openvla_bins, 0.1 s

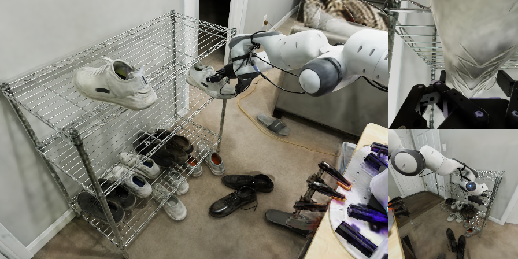R 90 -273 1334, -68 5 73, -59 55 -59, 79. Camera 647, 2 -73 -69

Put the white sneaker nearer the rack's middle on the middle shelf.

128 128 128 128 127 128 255
